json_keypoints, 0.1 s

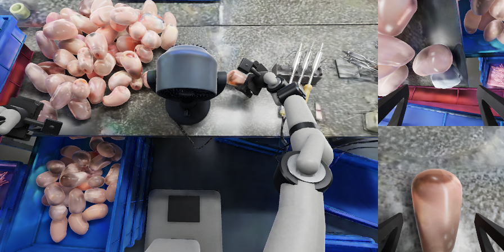R 635 -261 47, 49 48 -73, 85 -47 26, 82. L 403 460 162, 26 32 -91, -95 26 -17, 75. Camera 201 -62 705, 33 3 -94, 2 -100 -2
{"right": {"points": [576.2, -318.6, 133.7, 591.8, -236.8, 33.4, 678.0, -284.4, 59.7]}, "left": {"points": [372.8, 421.7, 271.6, 358.5, 472.1, 153.7, 448.4, 447.2, 170.2]}}

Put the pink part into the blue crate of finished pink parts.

{"right": {"points": [585.1, -307.6, 122.8, 600.0, -224.9, 22.8, 687.5, -273.2, 49.4]}, "left": {"points": [372.8, 421.7, 271.5, 357.9, 472.3, 153.5, 448.9, 447.0, 170.2]}}
